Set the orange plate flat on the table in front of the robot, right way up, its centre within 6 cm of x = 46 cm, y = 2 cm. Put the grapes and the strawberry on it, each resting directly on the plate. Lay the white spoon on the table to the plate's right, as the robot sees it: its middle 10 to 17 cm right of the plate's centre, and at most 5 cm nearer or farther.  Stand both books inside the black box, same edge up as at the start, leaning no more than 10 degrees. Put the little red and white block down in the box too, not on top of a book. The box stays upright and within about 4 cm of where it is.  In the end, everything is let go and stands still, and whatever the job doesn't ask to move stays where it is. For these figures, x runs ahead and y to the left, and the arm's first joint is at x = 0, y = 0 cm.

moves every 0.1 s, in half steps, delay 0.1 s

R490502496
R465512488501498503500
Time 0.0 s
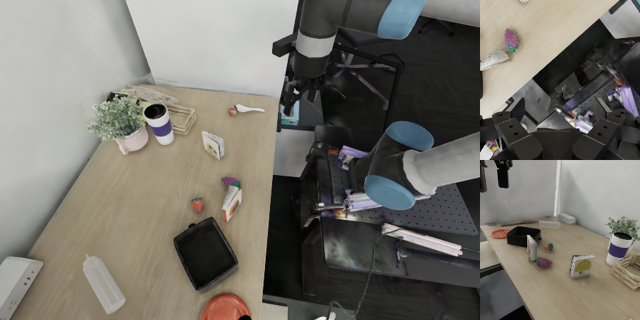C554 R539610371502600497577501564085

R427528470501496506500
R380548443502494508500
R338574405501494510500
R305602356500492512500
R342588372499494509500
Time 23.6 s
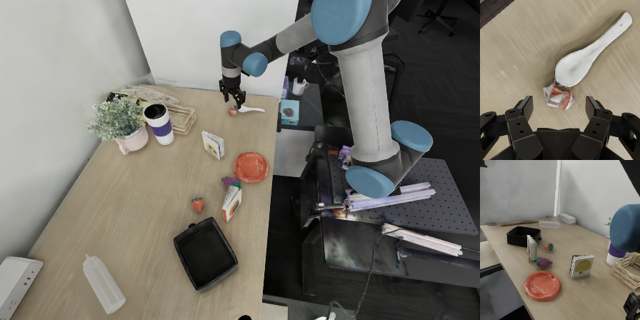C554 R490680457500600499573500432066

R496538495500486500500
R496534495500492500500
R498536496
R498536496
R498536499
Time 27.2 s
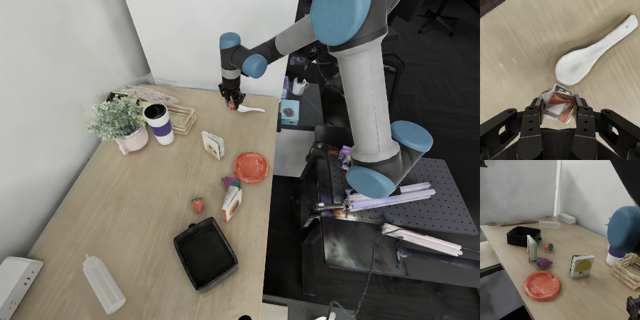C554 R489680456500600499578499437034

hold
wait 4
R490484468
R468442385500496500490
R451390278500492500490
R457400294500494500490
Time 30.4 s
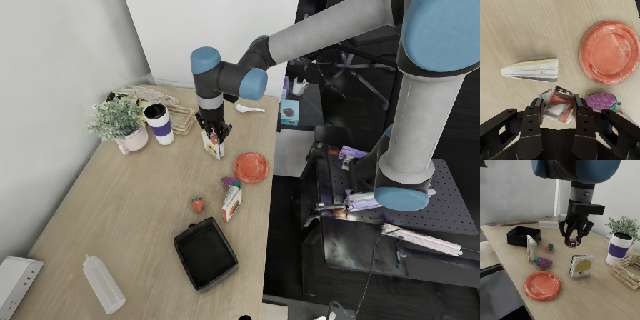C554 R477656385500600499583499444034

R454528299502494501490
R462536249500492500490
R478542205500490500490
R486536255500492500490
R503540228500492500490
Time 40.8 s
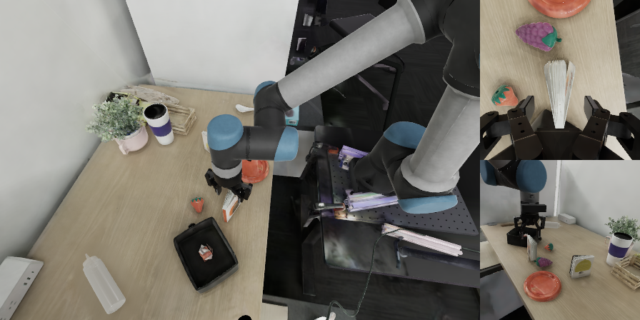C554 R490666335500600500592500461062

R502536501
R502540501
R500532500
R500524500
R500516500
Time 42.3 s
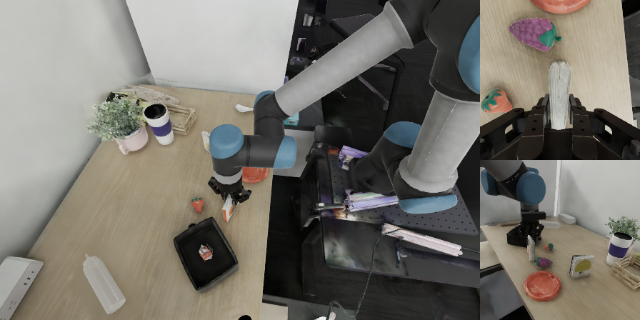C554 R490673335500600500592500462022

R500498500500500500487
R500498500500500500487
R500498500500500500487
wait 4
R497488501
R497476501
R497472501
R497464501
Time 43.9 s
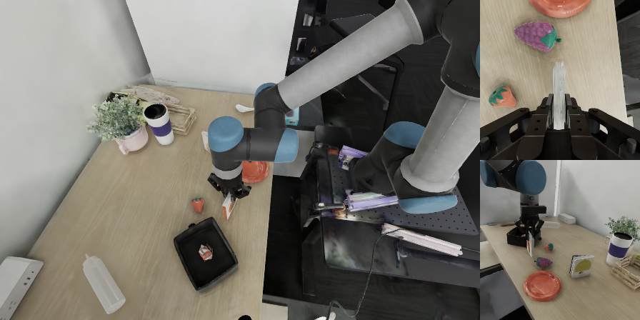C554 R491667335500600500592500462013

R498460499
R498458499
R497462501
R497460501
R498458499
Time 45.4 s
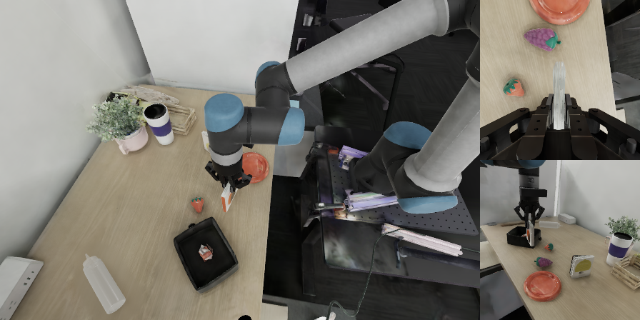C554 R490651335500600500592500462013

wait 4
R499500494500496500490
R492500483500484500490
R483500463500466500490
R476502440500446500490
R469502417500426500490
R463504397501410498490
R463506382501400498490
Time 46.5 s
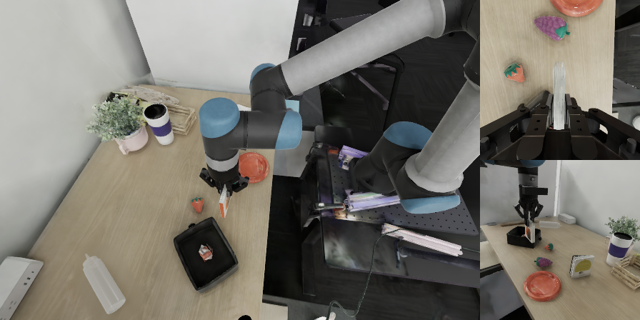C554 R487651329499600500598501481013

R464506373501396498490
R469508372501396498490
R474510380501404498490
R482510394499418497490
R487510419499438497490
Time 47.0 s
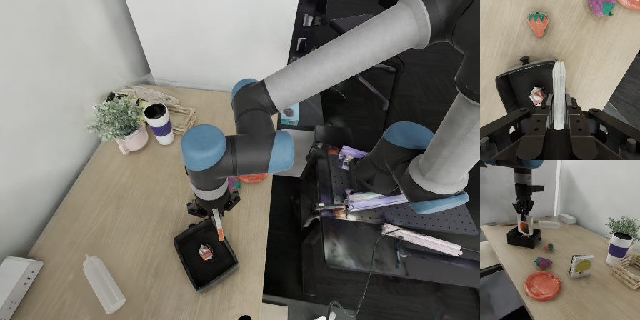C554 R482651311500600500595500533013

R494508446499458497490
R497508467500476500490
R500508481500486500490
R502508489500494500490
R501508494
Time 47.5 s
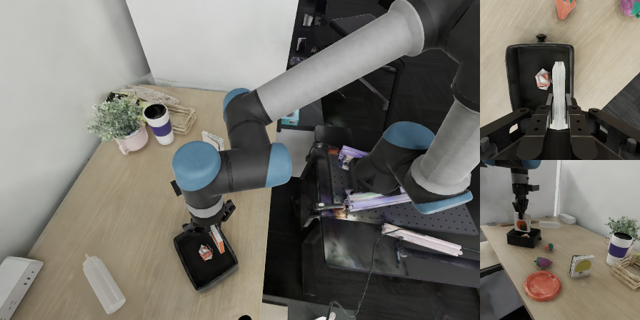C554 R481651303500600500585500552013

R502508497
R502508497
R501506498
R503504499
hold
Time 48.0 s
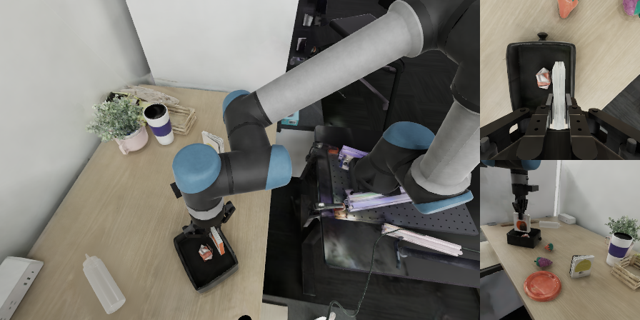C554 R481651303500600500585500553013

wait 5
R500510500
R498522499
R498524499
R498532499
R498538499
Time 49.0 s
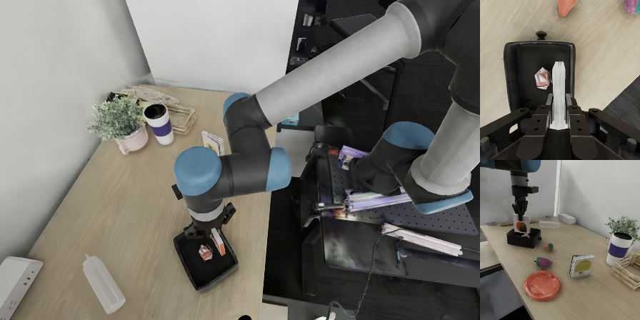C554 R481654302500600500585500553013

R498534499
R498538499
R498542499
R501536498
R501540498
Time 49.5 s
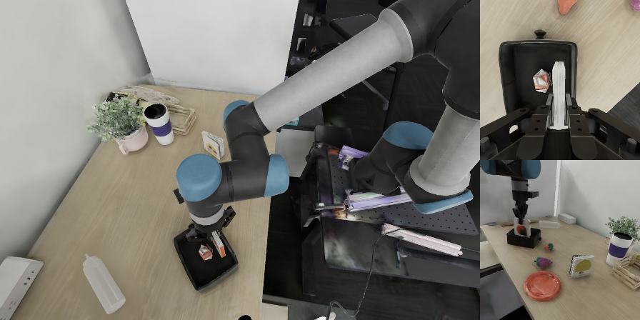C554 R481658302500600500585500553013

R501542498
R500536500
R500538500
R500538500
R500536500
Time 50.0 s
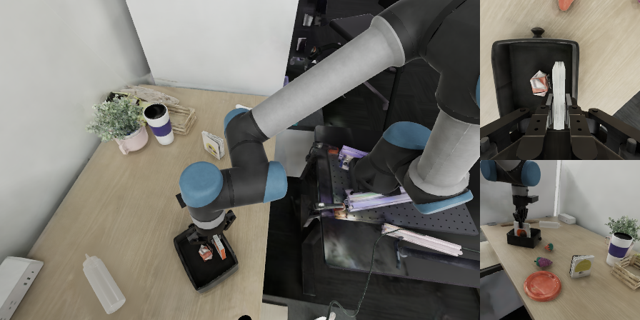C554 R481664302500600500585500553013

R498530499
R498524499
R498518499
R500516500
R500512500500500500527
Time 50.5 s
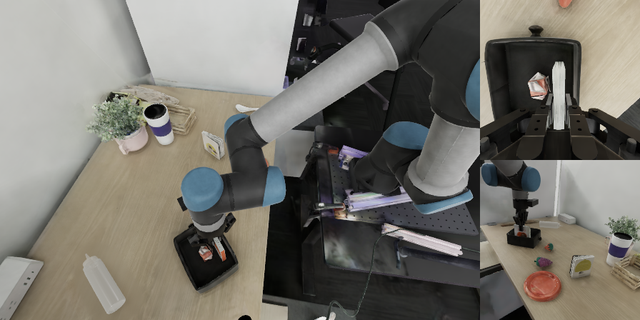C554 R481668302500600500585500553013

R500508500500500500527
R500506500500500500527
R500504500501500498527
R500502500501500498519
hold
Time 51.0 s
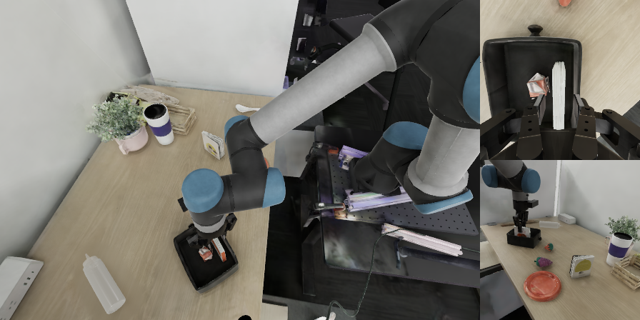C554 R481669302500600500585500553038

R500488500
R498474499
R498462499
R498464499
R498458499499500502522
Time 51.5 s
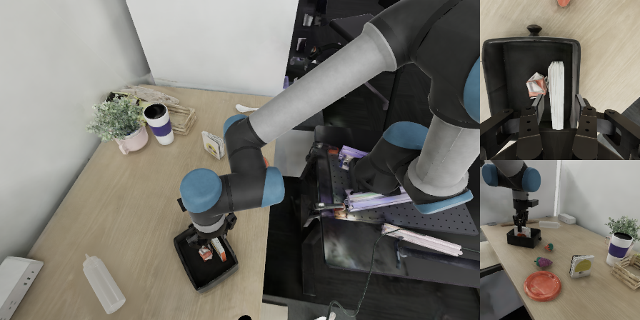C554 R481668302501600500585499553040

R498454499499500502522
R498448499499500502522
R498456499499500502522
R498466499499500502509
R498476499
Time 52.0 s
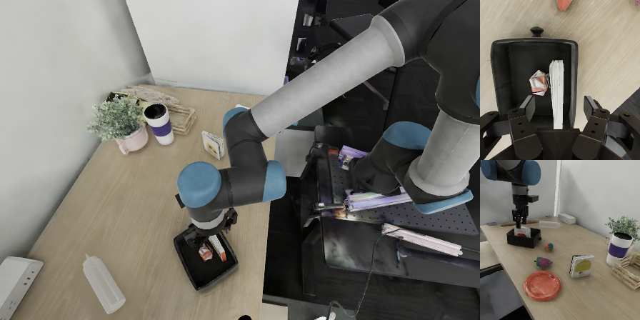C554 R481663302501600500585499553062

R497482501
R497486501
R497490501
R497492501
hold
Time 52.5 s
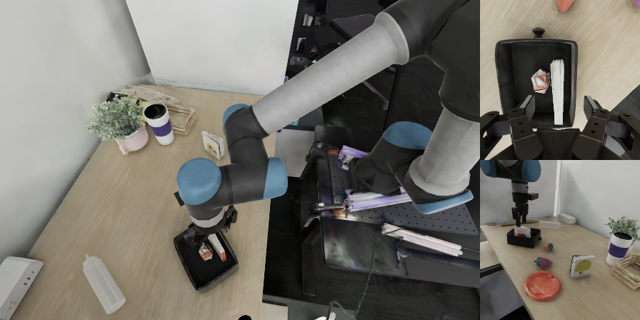C554 R481660302501600500585500553062

hold
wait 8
R497504508
R488504530500496500500
R473506566500490500500
R457506610500486500500
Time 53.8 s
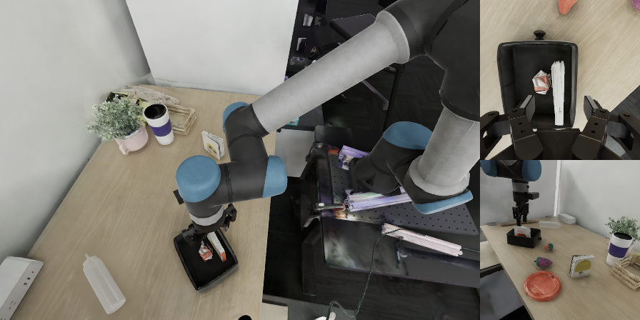C554 R480660304500600500585500553062

R445508655500480500500
R438508697500476500500
R439510733500472500500
R444510762500470500500
R459508708500476500500
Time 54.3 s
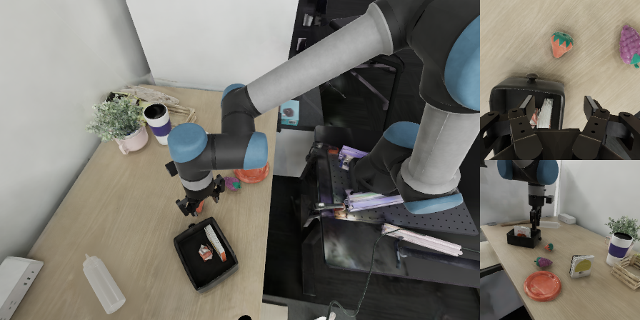C554 R472661327500600500579500562062

R469508719500476500500
R481508729500474500500
R490508749500472500500
R501508758500470500500
R513506749500472500500
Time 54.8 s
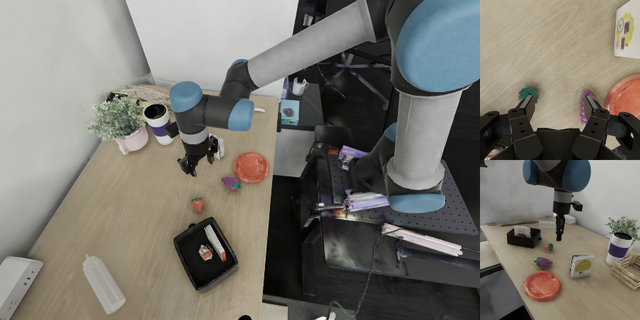C554 R468662363500600500569500572062

R522506724500474500500
R525506686500480500500
R522504639500484500500
R515504589500490500500
R508502552
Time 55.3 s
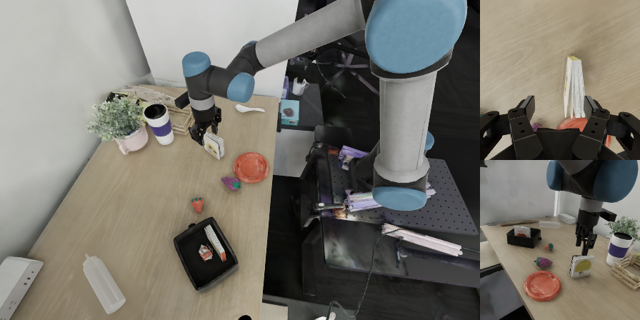C554 R470663394500600500560500580062

R505502527
R501500513
R501500506
hold
hold
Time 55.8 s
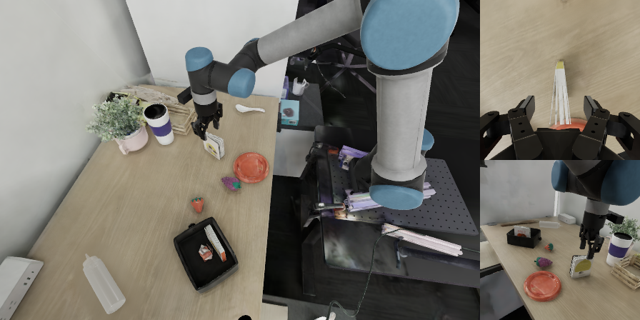C554 R471663399500600500558500581062

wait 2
R500512500
R499524502500498500500
R499526502
R500534500
R502538501
R503534499
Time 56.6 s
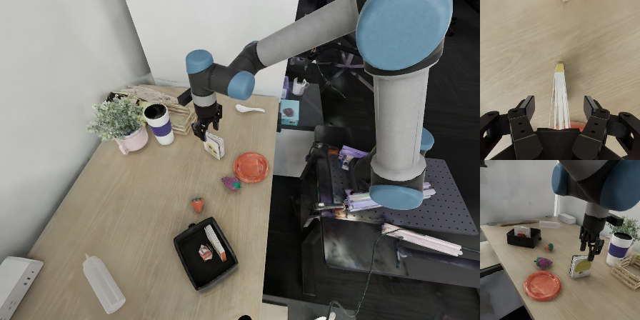C554 R471665399500600500558500582062

R503534499
R504534498
R504534498
R504528498
R504520498
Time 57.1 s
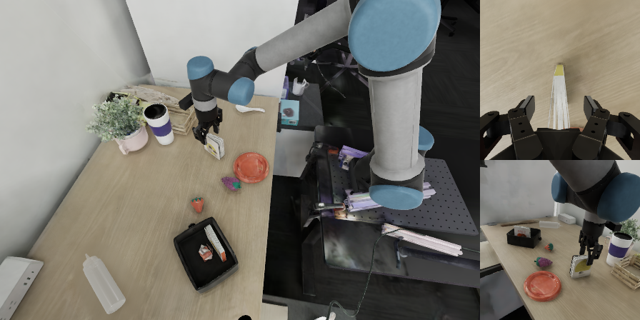C554 R471670399500600500558500582062

R504514498
R504508498
R501506498500498500460
R501502498500498500460
R501500498500498500460
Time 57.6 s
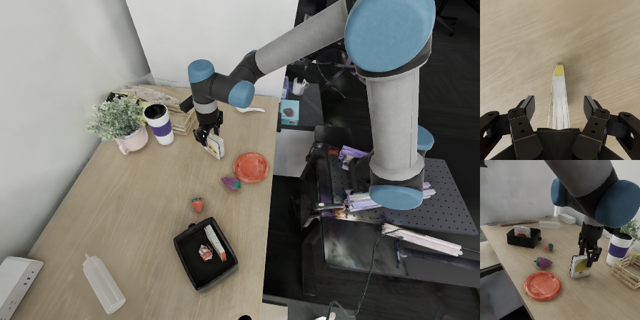C554 R471672399500600500557500582062

hold
R500498500500500500460
R500498500500500500467
R500498500500500500479
R500498500500500500479
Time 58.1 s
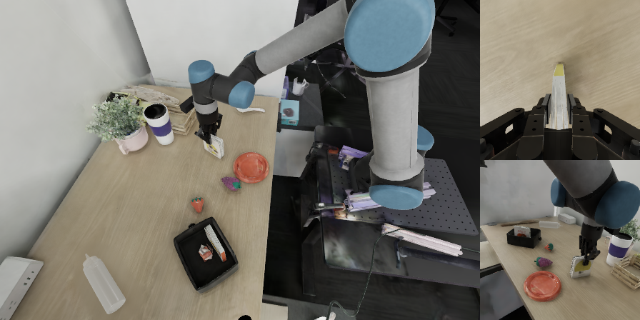C554 R471673399500600500557500582017

R500498500500500500487
R500498500500500500487
R500498500500500500487
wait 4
R497486501
R497474501
R497464501
R497458501
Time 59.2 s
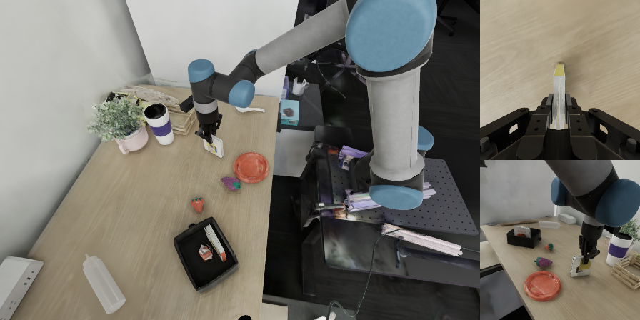C554 R471671399501600500557500582013

R497454501
R497454501
R497464501
R497474501
R498484499
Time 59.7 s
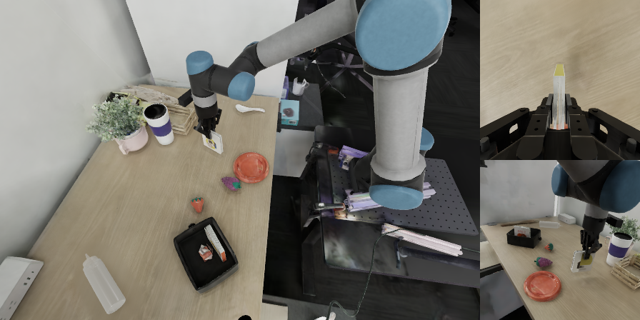C554 R471666399501600500557500582013

R500492500
R500496500
hold
hold
hold
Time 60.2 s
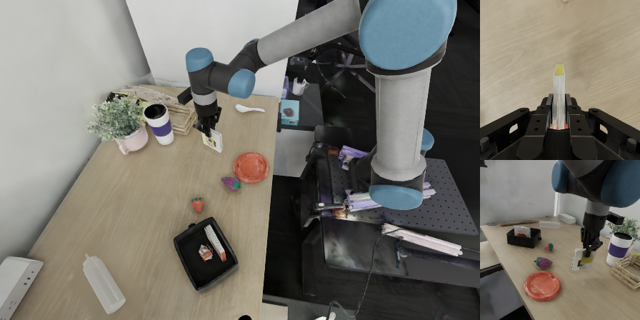C554 R471664399500600500557500582013

hold
R495502492
R485498467500504500490
R471490430500508500490
R456484382500514500490
R443476335500520500490
R437470288500524500490
R438464246499528497490
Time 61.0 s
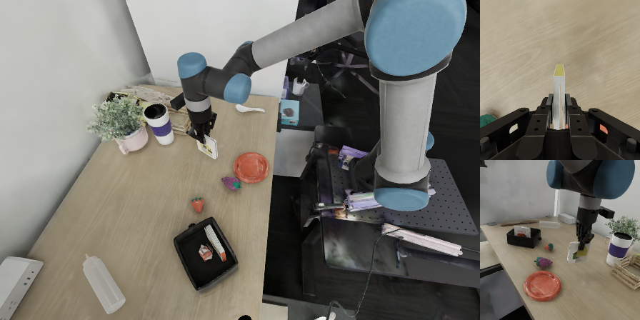C554 R466661387499600500561500579013

R454472294499522497490
R462470271499524497490
R475468250499526497490
R485474299500520500490
R496470273500524500490
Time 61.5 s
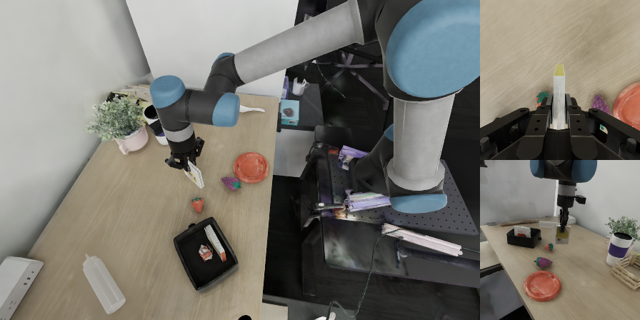C554 R459655352500600500571500571013

R508468257500524500490
R523466238501526498490
R522474292499520497490
R532474298499520497490
R538478316499518497490
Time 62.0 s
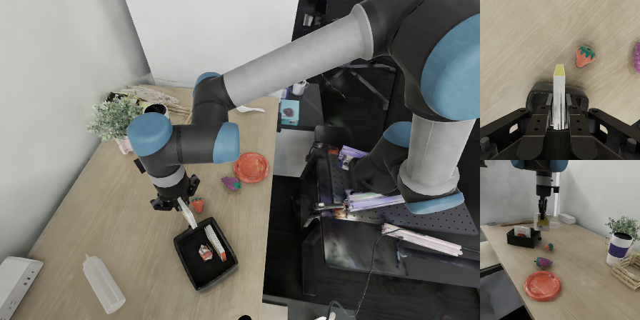C554 R459650317499600500579500562013

R539480333499518497490
R534486368501514498490
R526492410501510498490
R517498447
R508502472
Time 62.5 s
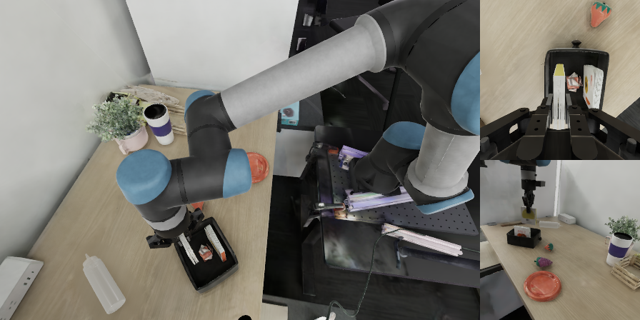C554 R464646296500600500583500555013

R504504486
R501506494
R501506498
R500506500
R501504503
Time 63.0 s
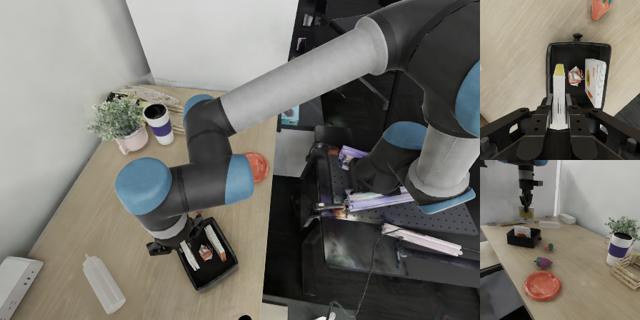C554 R465646292500600500584500554013

hold
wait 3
R501512503
R499522502
R499526502
R500534500
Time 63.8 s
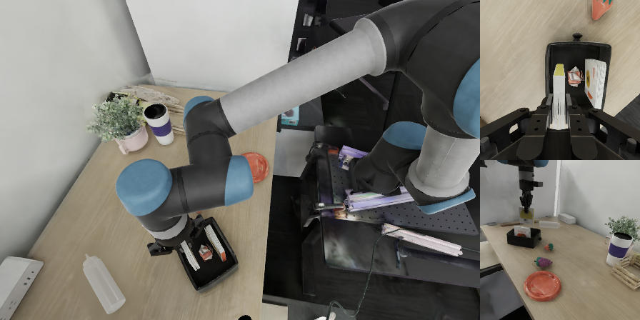C554 R465647292501600500584499554013

R500540500
R500538500
R500542500
R500544500
R500540500
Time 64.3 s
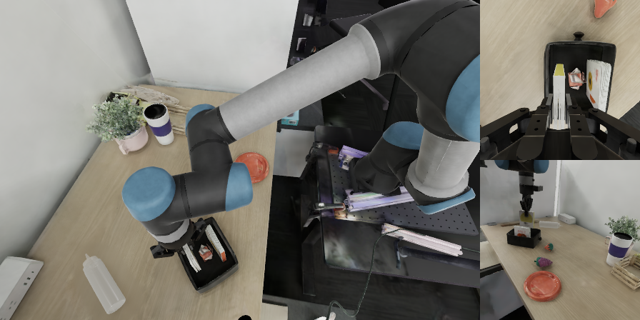C554 R465653292500600500584499554013

R500542500
R500544500
R500538500
R500540500
R500542500
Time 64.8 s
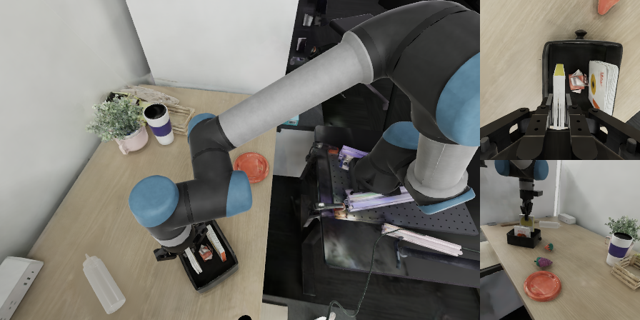C554 R465659292500600500584499554013

R500538500
R500542500
R500544500
R500540500
R500532500
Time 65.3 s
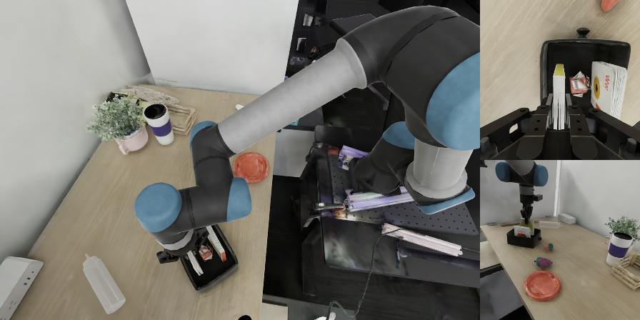C554 R465665292500600500584499554013

R500526500
R500520500
R500516500
R500510500500502500527
R500506500500502500527
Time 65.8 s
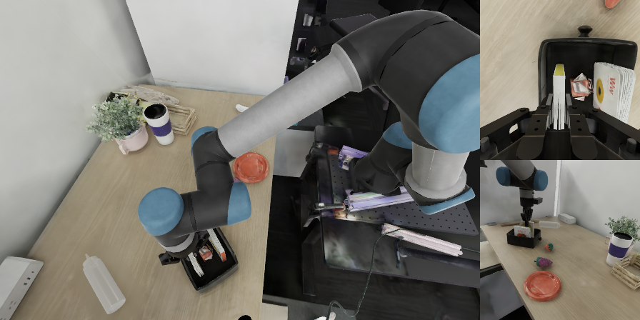C554 R465669292500600500584499554013

R500504500500502500527
R500502500500502500527
R500502500500500500519
hold
R500490500
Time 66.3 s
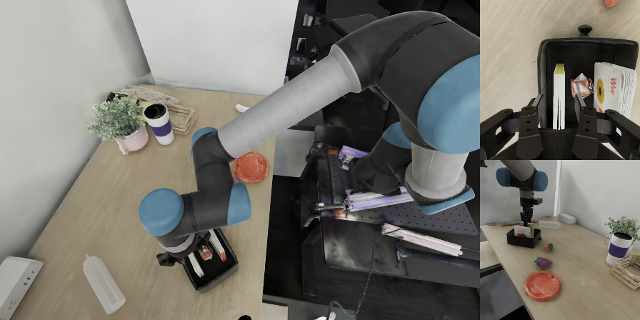C554 R465669292500600500584499554040

R500476500
R500472500
R500460500499500502528
R498452499499500502528
R498454499499500502528
R498450499499500502528
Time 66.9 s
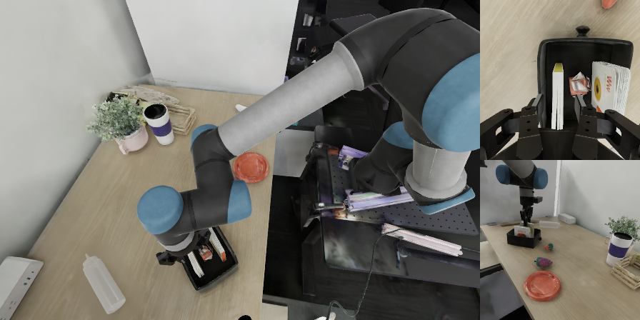C554 R465666292501600500584499554047

R497448501499500502515
R497452501
R497448501
R497446498
R497450498
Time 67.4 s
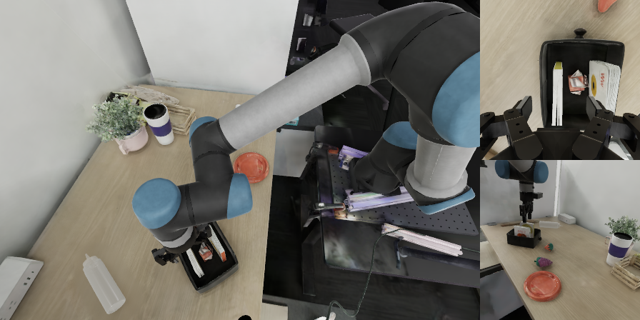C554 R465661293501600500584499554068

R497460498
R498470499
R498478499
R498482499
R498486499
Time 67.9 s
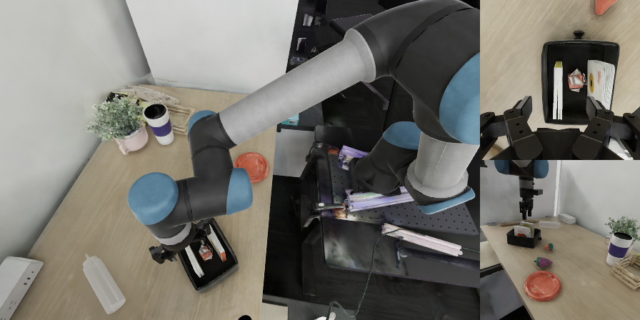C554 R465657293501600500584499554068

R497486498
R498488499
R498490499
R498494499
hold
